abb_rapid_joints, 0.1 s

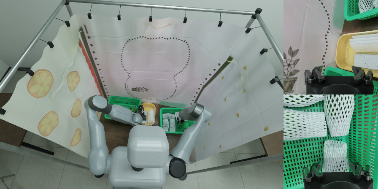R joints -131 -60 29 87 63 -10 -7, 509 -443 37, 26 -19 -95, 96 -3 27, 78. L joints -49 -78 106 -112 -88 37 -41, 513 -23 214, 69 -20 -70, -72 -7 -69, 80. Camera -86 -4 1468, 52 0 -85, 3 -100 2
T_ROB_R: MoveAbsJ [-130.9,-59.7,28.7,87.2,62.7,-9.5,-7.1], vmax, fine, tool0;
T_ROB_R: g_MoveTo 77.7;
T_ROB_L: MoveAbsJ [-48.7,-78.1,105.5,-112.0,-88.3,37.4,-40.8], vmax, fine, tool0;
T_ROB_L: g_MoveTo 79.7;

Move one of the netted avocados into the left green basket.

T_ROB_R: g_MoveTo 69.4;
T_ROB_L: g_MoveTo 78.9;
